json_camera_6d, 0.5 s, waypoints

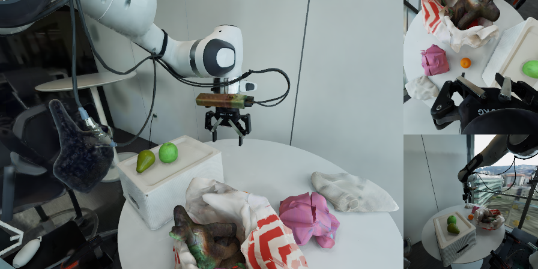R 86 30 665, 4 94 34, -89 -12 43, 88. Camera 596, -8 -90 -43
{"arm": {"position": [0.086, 0.030, 0.665], "rotation": [-0.447, 0.320, -0.835, -0.894, -0.121, 0.432], "gripper": 0.088}}

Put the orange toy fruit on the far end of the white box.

{"arm": {"position": [0.146, 0.070, 0.657], "rotation": [-0.439, 0.278, -0.855, -0.898, -0.178, 0.403], "gripper": 0.088}}
